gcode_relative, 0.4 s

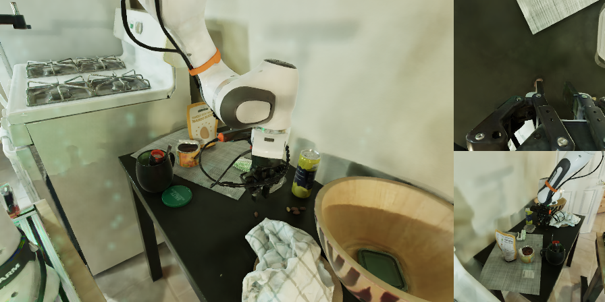R 524 -140 57, -3 -1 -100, 98 -20 -2, 31. Camera 102 -418 505, 61 59 -53, 72 -70 4

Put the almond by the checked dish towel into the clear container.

G91 G1 X-9.3 Y-4.3 Z-19.9 A0.1 B0.2 C-4.4 S30.6
